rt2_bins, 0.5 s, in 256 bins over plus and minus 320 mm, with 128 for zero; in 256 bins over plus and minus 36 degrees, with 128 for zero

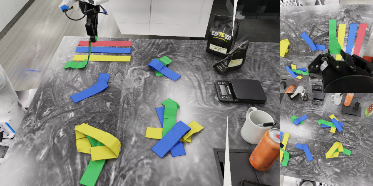R 402 166 165, -2 -2 -100, 16 99 -2, 49. Camera 472 -766 711, 11 71 -70, 99 -14 1

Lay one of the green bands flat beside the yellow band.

0 142 126 112 128 127 127 227
